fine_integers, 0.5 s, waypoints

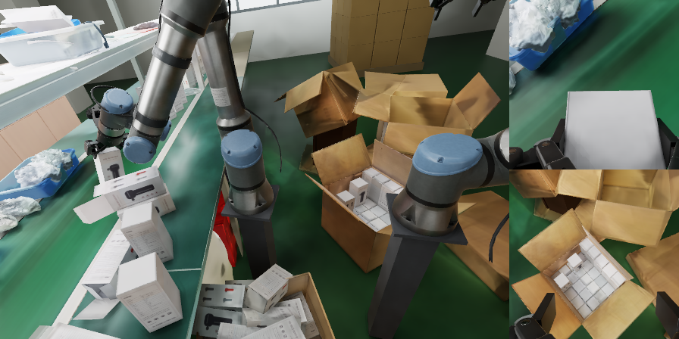R 376 -311 1176, 51 1 -86, 0 -100 -1, 88. L 14 797 899, 14 70 -70, 87 -43 -26, 74. Camera -566 5 1314, 76 29 -59, 26 -96 -13
37650,-31121,117593,-30247,79,-8233,8759,1376,79677,89866,-21440,-11861,-6636,7447

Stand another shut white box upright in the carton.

37651,-31120,117595,-30246,78,-8234,8760,1402,79655,91386,-21188,-11263,-5963,7460
